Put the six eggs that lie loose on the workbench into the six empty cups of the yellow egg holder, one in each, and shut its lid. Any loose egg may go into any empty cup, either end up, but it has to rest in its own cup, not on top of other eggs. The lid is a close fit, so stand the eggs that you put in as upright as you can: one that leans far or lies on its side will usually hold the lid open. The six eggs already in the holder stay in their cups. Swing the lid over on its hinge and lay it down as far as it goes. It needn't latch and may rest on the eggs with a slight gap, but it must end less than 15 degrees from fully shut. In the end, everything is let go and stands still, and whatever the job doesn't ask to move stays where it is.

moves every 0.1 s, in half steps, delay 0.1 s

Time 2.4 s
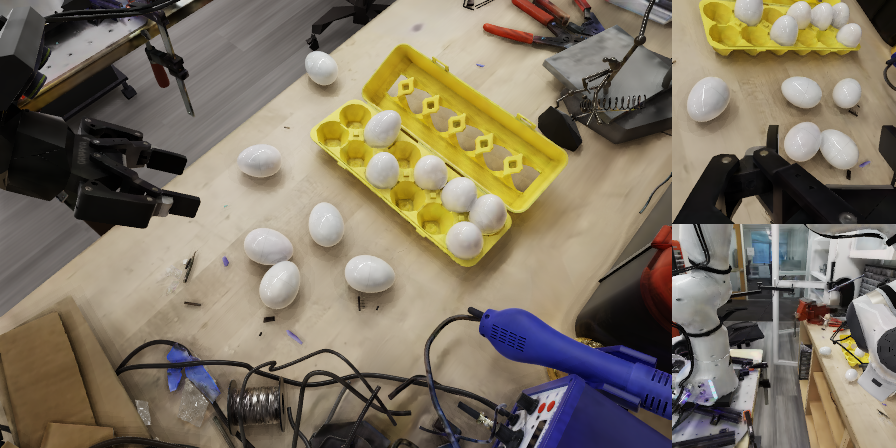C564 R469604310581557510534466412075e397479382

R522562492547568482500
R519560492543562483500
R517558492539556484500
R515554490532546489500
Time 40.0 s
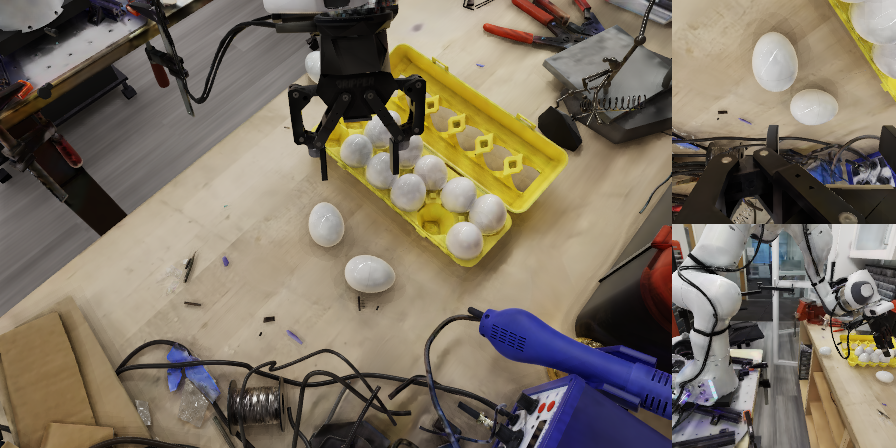C564 R509613317507583444599498510075e435495416

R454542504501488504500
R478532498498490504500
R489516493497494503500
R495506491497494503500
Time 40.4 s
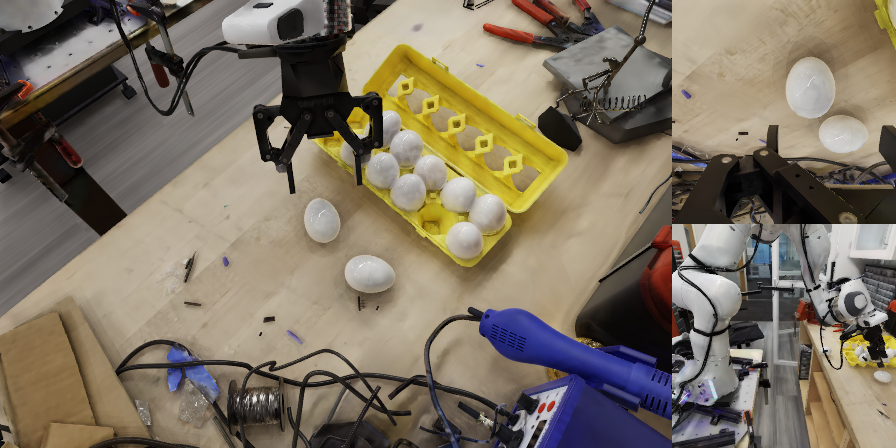C564 R502620318509583446599499514075e435495416

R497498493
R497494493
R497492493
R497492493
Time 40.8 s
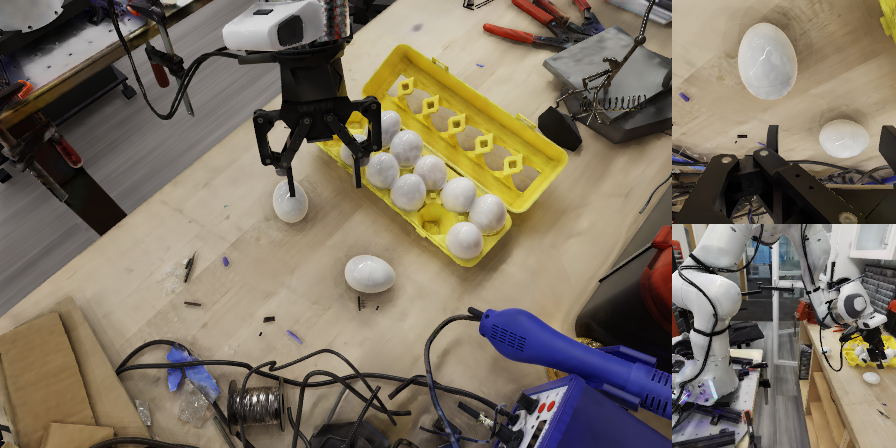C564 R502621318509583445599499515075e436496416

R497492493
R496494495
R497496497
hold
